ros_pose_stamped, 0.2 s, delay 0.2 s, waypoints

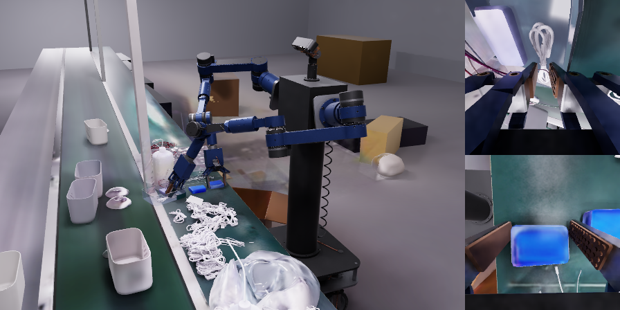R 367 -101 10, 0 32 -95, 100 4 1, 74. L 603 -59 34, 48 -14 -87, -20 95 -26, 17. Camera 938 1677 851, -32 -88 -34, -94 34 0
right_pose: {position: {x: 0.3671, y: -0.1009, z: 0.0095}, orientation: {x: -0.682, y: -0.713, z: -0.119, w: 0.114}}
right_gripper: {position: 0.0744}
left_pose: {position: {x: 0.6028, y: -0.0595, z: 0.0340}, orientation: {x: -0.130, y: 0.957, z: -0.103, w: 0.237}}
left_gripper: {position: 0.0170}

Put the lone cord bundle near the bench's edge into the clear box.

right_pose: {position: {x: 0.3672, y: -0.0992, z: 0.0082}, orientation: {x: -0.684, y: -0.710, z: -0.113, w: 0.119}}
right_gripper: {position: 0.0749}
left_pose: {position: {x: 0.6022, y: -0.0591, z: 0.0335}, orientation: {x: -0.132, y: 0.957, z: -0.101, w: 0.237}}
left_gripper: {position: 0.0194}
